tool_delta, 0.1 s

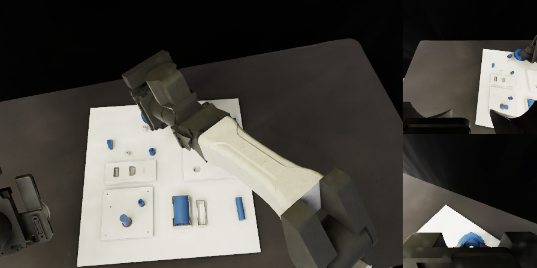R -111 659 392, -53 55 64, 77 0 63, 30. L -291 544 121, -18 70 69, 97 1 24, 74. Camera 754, 0 89 45, 100 1 0

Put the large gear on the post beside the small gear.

R506474510504503497470 L500500500500500500501
